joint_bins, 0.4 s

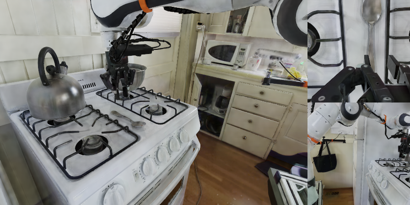R joints -4 40 -6 -62 5 95 11, 712 -85 98, -11 4 -99, 35 94 0, 34. Camera 400 379 330, 33 -84 -42, -92 -38 4

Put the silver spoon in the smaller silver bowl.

130 123 128 101 127 151 126 100
